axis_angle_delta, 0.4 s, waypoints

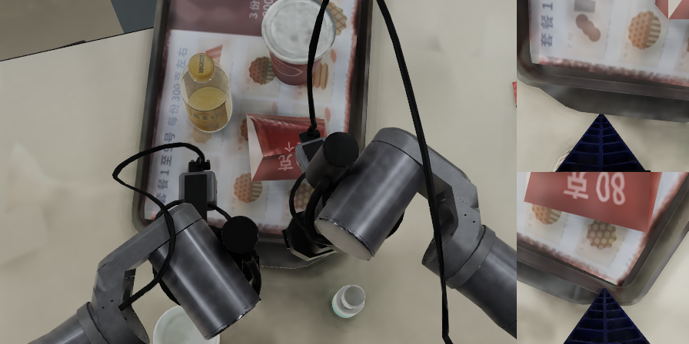R 309 -125 27, 7 13 -99, 12 -98 -12, 0. L 308 23 25, 19 -3 -98, -14 -99 1, 0. Camera 149 -7 1120, 24 -5 -97, -20 -98 0

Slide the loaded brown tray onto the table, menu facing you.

right position: -1.5 4.3 -0.2; rotation: 0.13 0.96 -0.24 3.4
left position: 3.6 3.4 0.1; rotation: -0.52 0.65 0.55 4.2
